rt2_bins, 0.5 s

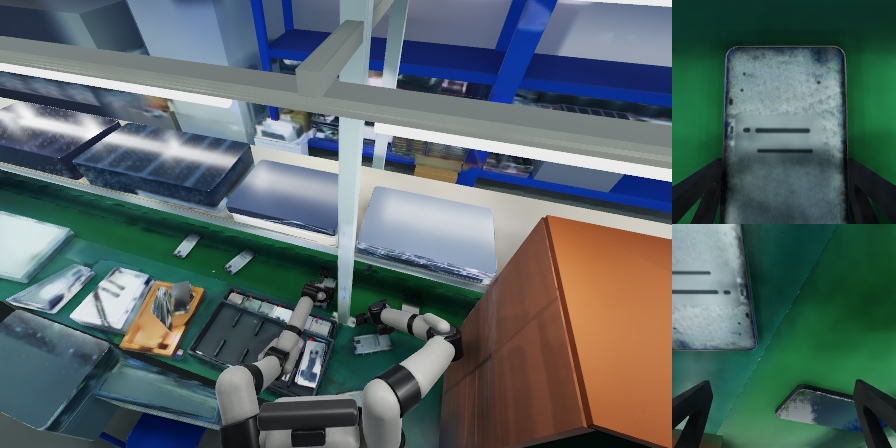R 414 -273 60, 3 -29 -96, 99 10 0, 89. L 586 -15 29, 49 -21 -85, -39 -92 1, 76. Camera -104 -43 1264, 67 -3 -74, -4 -100 0

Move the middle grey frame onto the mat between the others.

0 128 128 128 128 128 128 0 128 128 162 128 127 128 77
